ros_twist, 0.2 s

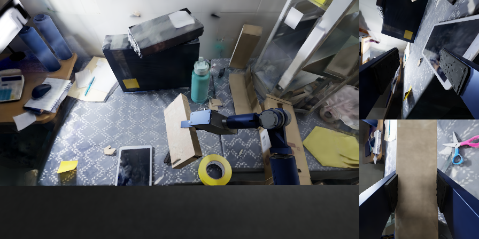R 458 -32 199, 33 66 -68, 12 -74 -66, 35. L 199 217 96, 98 2 -19, -17 -39 -91, 57. Base. Head 0 57. Camera 120 2 776, 54 0 -84, 0 -100 0

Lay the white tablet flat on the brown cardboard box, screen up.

right_twist: {linear: {x: 0.000, y: 0.000, z: 0.000}, angular: {x: 0.00, y: 0.00, z: 0.00}}
right_gripper: {position: 0.000}
left_twist: {linear: {x: -0.061, y: 0.005, z: -0.083}, angular: {x: 0.69, y: -0.34, z: -0.20}}
left_gripper: {position: 0.056}
cmd_vel: {linear: {x: 0.000, y: 0.000}, angular: {z: 0.00}}
head: {pan: 0.00, tilt: 0.00}
